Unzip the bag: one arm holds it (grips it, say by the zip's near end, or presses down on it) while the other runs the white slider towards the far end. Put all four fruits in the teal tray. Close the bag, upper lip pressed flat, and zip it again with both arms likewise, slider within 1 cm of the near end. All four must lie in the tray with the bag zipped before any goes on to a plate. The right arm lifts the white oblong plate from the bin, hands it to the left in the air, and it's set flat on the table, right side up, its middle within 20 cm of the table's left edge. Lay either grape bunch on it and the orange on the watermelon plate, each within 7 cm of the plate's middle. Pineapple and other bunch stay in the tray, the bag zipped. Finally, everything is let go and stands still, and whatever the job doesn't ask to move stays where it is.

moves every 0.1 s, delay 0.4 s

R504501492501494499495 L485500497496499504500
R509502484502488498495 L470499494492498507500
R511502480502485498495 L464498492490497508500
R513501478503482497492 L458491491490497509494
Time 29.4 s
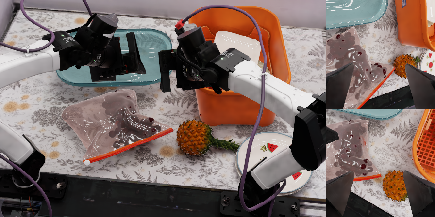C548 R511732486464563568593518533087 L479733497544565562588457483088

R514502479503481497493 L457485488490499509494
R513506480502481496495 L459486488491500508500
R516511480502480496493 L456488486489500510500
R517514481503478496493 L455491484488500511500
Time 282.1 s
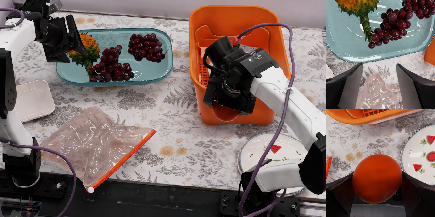C548 R546738466505583556596511474070 L441743527540574555589454497062

R528526499498492499490 L526491517509520502507
R521520500499492500490 L523492513507517501500
R520519501500489500490 L523493511507518502509
R521519502501488500490 L523493510507518502509
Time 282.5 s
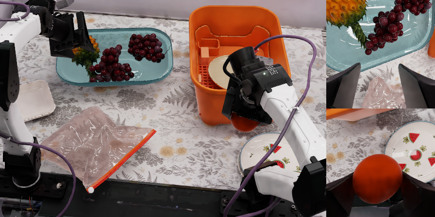C548 R557743463509584554596506474070 L445742531545573552589458483070

R528524501501490500490 L525493512507520503507
R521518503502490500490 L522495507505517502500
R517521506503487500490 L523497506504518502509
R518524508504486499490 L524497506504520503509
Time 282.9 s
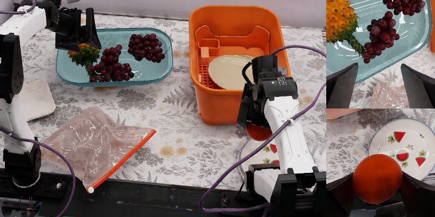C548 R567750460512585551596503472070 L449742536550571550587462468079

R520527507504489499490 L526496508505521503507
R515528509504490499490 L522497504503517502500
R506526513506489500490 L515499497501512500500
R500525514506490501490 L510497493500507499500
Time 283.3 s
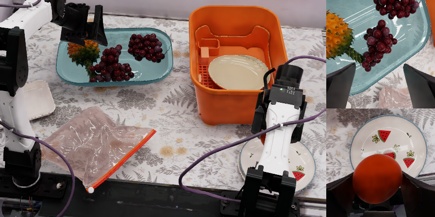C548 R578758457514587547596499472070 L454741541554571545582467453087

R500522513506493502490 L509496494501505499500
R500517513506494501490 L509495495501504498500
R500513513506495501490 L509495495501504498500
R499512512505496502490 L509495496500504498500
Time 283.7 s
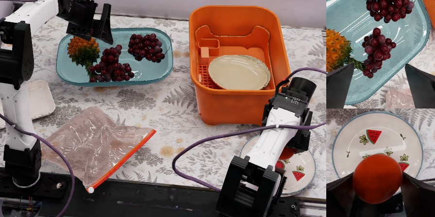C548 R581765457513587547597498476070 L457742543557572541578470445087

R498511511505496502490 L507496497500503499500
R497511510505496503490 L504496498
R497513509504496503490 L501498500
R497511509504496503490
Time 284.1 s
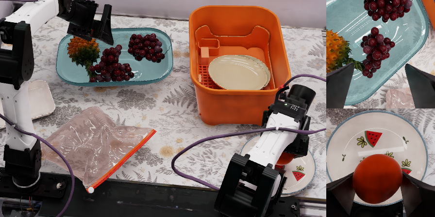C548 R581770457513587548597497478070 L458742542558571540576469443087

R497509509504497503490
R497506508504497503490
R496504508504497503506
R496504507504497503500
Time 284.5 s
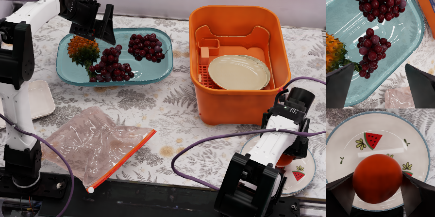C548 R582772458513586549598497478070 L459741541559571539575469442087

R496504507503497503500
R496504507503497503500
R496503506503497503500
R497502504502498502508
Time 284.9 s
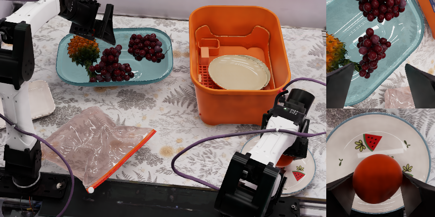C548 R582773458513586549598497479071 L459740541559571539575469442087

R499501503
hold
hold
hold
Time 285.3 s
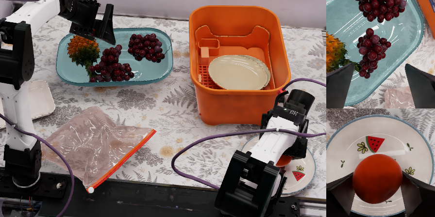C548 R581774460510585552598500480071 L459740541559571539575469442087

R500500499500500500514
hold
R500500498500500500496
R500500499500500500488
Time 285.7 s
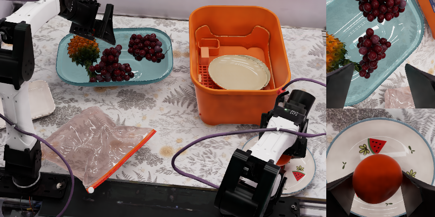C548 R581774460510585552598500481073 L459740541559571539575469442087

R500500499500500500490
hold
hold
hold
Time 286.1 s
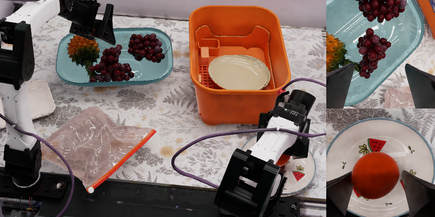C548 R581774460510585552598500481074 L459740541559571539575469442087

hold
hold
hold
hold
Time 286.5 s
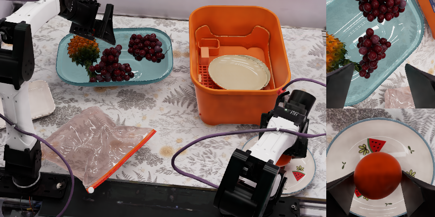C548 R581774460510584553598500481074 L459740541559571539575469442087

hold
R499500499499500500515
R499500499499500500515
R499500499499500500512
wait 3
